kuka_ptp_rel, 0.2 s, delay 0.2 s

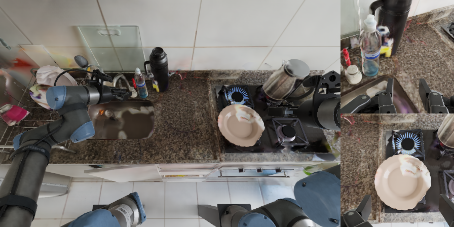R joints -73 -53 -112 -76 82 15, 370 -372 424, 50 1 -87, -1 -100 -1, 88. L joints -65 -84 -122 -42 46 44, 559 213 265, 52 -52 -67, -55 -81 20, 36. Camera 114 6 915, 45 0 -89, 0 -100 0

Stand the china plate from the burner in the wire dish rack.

L: PTP_REL {A1 -1.30, A2 -0.94, A3 -0.11, A4 1.73, A5 -0.11, A6 -2.97}
L: GRIP(36.8)
